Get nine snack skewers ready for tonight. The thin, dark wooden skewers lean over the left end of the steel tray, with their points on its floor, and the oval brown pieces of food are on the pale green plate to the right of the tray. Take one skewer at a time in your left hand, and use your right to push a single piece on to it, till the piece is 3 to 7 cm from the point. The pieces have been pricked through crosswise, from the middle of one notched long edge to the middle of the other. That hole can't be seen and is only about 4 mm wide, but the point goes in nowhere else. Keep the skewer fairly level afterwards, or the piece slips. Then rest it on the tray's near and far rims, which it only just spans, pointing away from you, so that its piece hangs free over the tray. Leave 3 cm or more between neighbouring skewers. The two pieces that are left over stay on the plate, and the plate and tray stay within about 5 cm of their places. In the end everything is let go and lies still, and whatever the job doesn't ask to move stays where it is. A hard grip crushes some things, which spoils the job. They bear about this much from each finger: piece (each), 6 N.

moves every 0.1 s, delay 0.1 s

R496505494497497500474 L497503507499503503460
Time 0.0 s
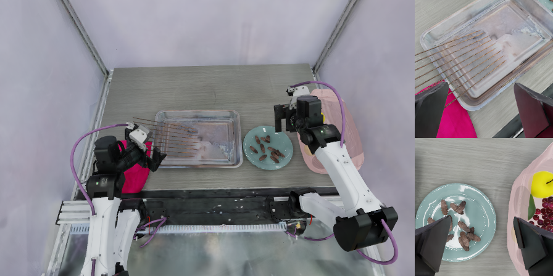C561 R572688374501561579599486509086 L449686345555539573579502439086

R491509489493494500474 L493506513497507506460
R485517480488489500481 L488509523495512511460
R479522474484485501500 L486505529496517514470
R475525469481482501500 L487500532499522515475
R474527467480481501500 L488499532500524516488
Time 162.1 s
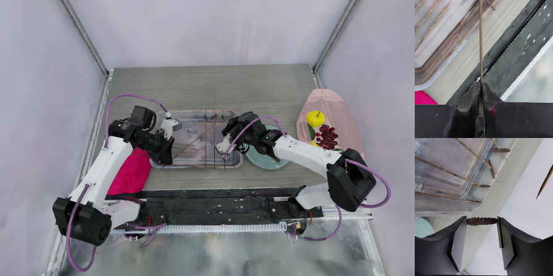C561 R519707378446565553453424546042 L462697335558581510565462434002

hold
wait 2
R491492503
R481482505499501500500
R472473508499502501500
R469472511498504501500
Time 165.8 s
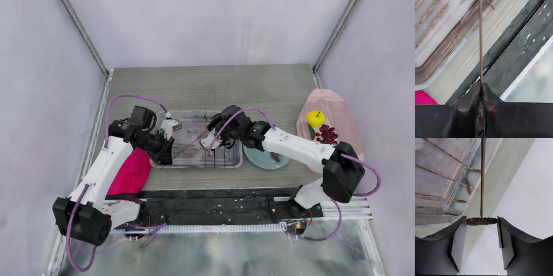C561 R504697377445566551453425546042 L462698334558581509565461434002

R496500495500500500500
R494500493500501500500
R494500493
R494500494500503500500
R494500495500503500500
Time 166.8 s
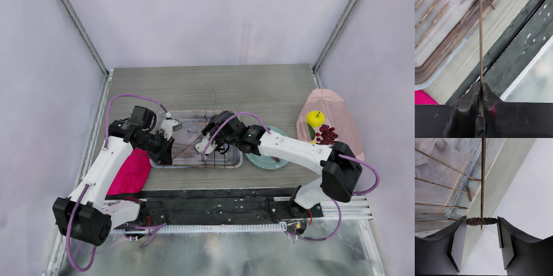C561 R500697373445566552453425546042 L462698334558581509565462434002

R494500495500503500500
R494500495
R494500495
R495500495
R495500496
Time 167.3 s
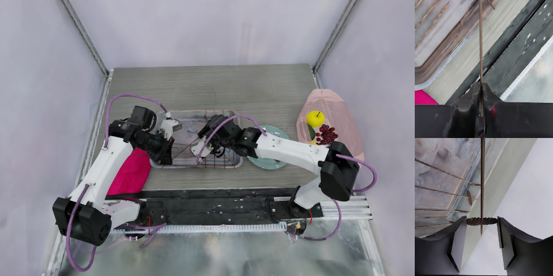C561 R497697370446566552454425547042 L462698334558581509565462434002

R497500497
R498500499
hold
hold
hold
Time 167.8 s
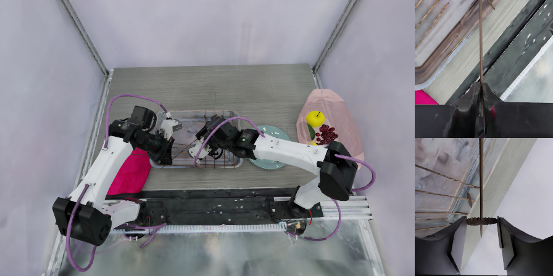C561 R495697368446566553454424547042 L462698334558581509565462434002

hold
hold
R501501500500501500519
R501500500500501500519
R504497497500501500514
R506493494
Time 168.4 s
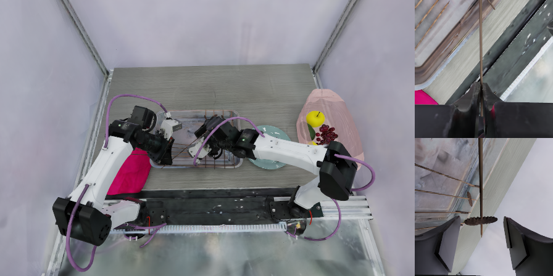C561 R495697369447566554455425547060 L462698334558581509565462434002

R515488489499502501500
R523482485498503502500
R534483487494508505500 L502502502501497501499
R542491489490513507500 L504504505502494502499
R549506493486517507500 L509507510504488504499
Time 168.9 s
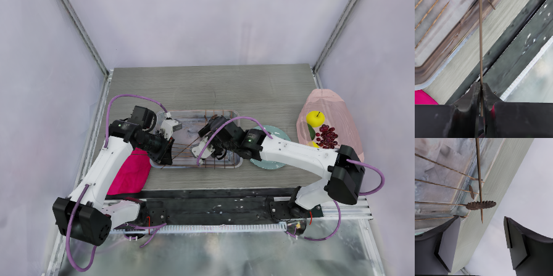C561 R500692366447565554459424551060 L462698334557581509565462434002

R553521496482519506500 L513508516507481506499
R556527496480520506500 L516508523510476507499
R553527494479520507500 L517508528512471508499
R551524492479520509500 L517508533513468508499
R549523491479519509500 L517508535514466508499
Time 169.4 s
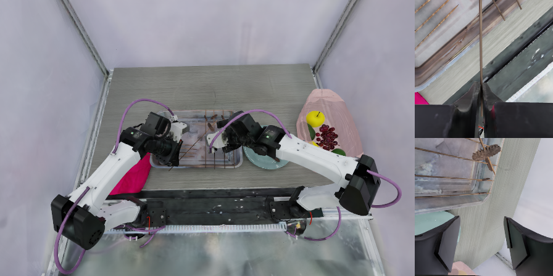C561 R518693367455569556482431570060 L468703336546586521578472444002

R549524490479519510500 L516507536515465508499
R548525489479519510500 L516509537514465508499
R547526488478518510500 L515510537514465508499
R546526487478518510500 L514509536515465508499
R545525487478517510500 L514506536516466507499
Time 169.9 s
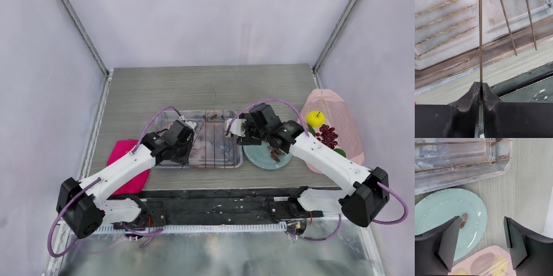C561 R536697369461575554511446583060 L475710342523589540594490468002

R543526485478517510500 L515502536517467506499
R542525484478517511500 L515504533515473503499
R540524483478516512500 L513508528513478500499
R540524483479516512500 L508514520510484498499
R536523483479515512500 L507516515507489497499
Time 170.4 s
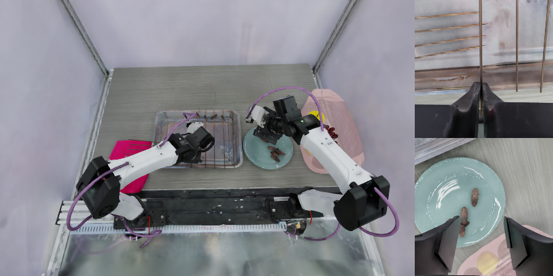C561 R555702370467581548540466585060 L480718348501587550600503493002

R522520484483509510500 L504513511506493498499
R516519485484507510500 L503511509504495499499
R512514487487506509500 L503506509504496499499
R512511489488506509500 L503505508504496499499
R513508492490506508500 L502505507503496499499
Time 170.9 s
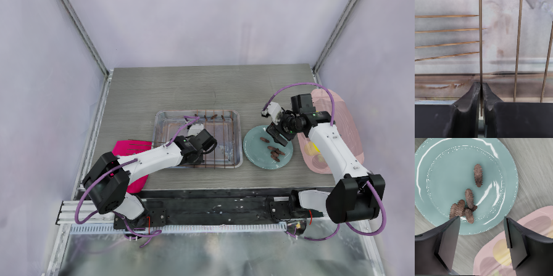C561 R567708368468586539557484581060 L481724349499586551600502498002

R506504493493503508500 L501504506503496499499
R503503494494502507500 L501503506503497499499
R502502494495502507500 L501502506503497499499
R503503494495502506500 L501502505502497499499
R504503494495502506500 L501503505502497500499
